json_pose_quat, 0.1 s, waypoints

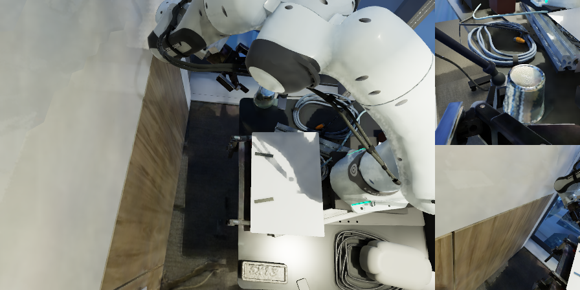R 309 -291 79, -84 38 -38, 41 91 0, 87. Camera 391 173 838, 2 -30 -95, -100 -8 0
{"arm": {"position": [0.309, -0.291, 0.079], "rotation": [0.545, -0.175, -0.812, -0.118], "gripper": 0.087}}

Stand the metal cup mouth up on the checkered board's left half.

{"arm": {"position": [0.306, -0.291, 0.077], "rotation": [0.544, -0.173, -0.812, -0.117]}}
